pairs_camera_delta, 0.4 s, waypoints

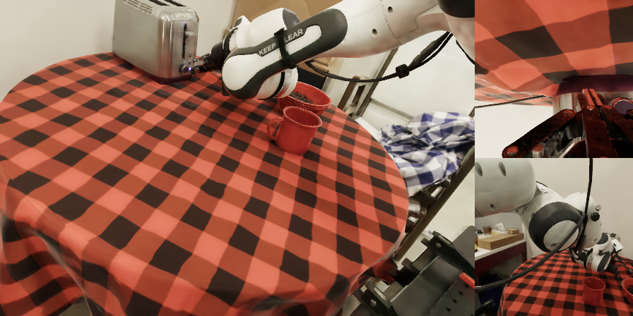R -121 -245 864, -69 9 72, -67 27 -69, 0. Camera 349, 24 -80 -55

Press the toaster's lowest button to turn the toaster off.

position x=+2 y=+1 z=-1 rotation rx=-0.2 ry=+0.0 rz=-0.4 grip=-1
